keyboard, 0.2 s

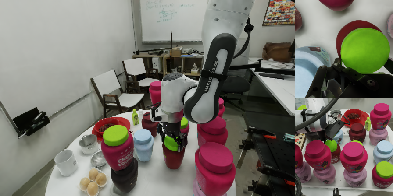R 78 506 478, 0 100 0, 73 0 -69, 82. Camera 638, -3 46 89, 100 6 0

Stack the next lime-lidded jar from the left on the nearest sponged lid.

> r16 x39
